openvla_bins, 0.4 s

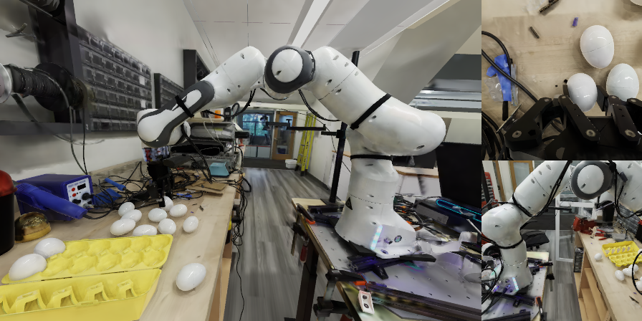R -297 162 611, 9 98 18, -12 19 -97, 44. Camera 337, 5 -98 -20

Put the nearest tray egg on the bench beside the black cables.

127 127 128 128 128 128 179
